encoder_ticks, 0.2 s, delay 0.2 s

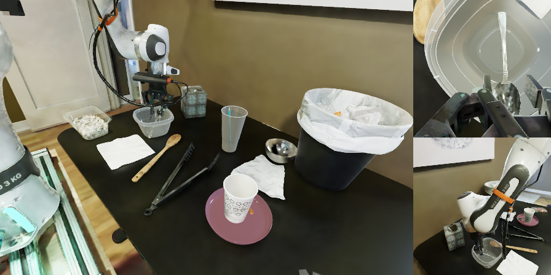R joints 34 40 -2 -107 1 137 -6, 499 300 75, -15 -11 -98, -59 80 0, 46. Camera 90 -447 501, 58 60 -55, 74 -67 6
2429,2504,2021,830,2059,3608,1975,46

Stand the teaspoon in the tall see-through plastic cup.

2429,2527,2024,857,2060,3613,1978,46
